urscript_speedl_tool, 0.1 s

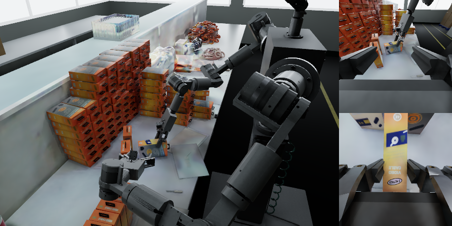R -67 852 1101, -39 92 -8, -19 1 98, 43. L -122 693 809, 15 37 92, 99 0 -16, 72. Camera 942, 0 51 86, 100 0 0

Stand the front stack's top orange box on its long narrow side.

speedl(in_tool([0.000, 0.000, 0.000, 0.00, 0.00, 0.00]), a=5) # right
rq_move(118) # right
speedl(in_tool([0.000, 0.000, 0.000, 0.00, 0.00, 0.00]), a=5) # left
rq_move(1) # left
